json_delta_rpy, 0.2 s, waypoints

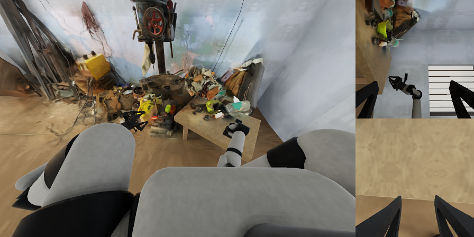R 517 -330 111, 48 -19 -86, -55 -82 -13, 41. L 512 278 298, 62 -78 0, 0 0 100, 89. Base. Camera 64 61 756, 69 1 -72, 1 -100 0

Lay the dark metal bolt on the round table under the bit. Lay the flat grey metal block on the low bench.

{"right": {"position": {"x": 0.1, "y": 0.1, "z": 0.1}, "rotation": {"roll": -0.1, "pitch": 0.0, "yaw": 0.1}}, "left": {"position": {"x": 0.1, "y": -0.1, "z": -0.1}}, "base": {"forward": 8.3, "left": 5.4, "turn_left": 0.0}}
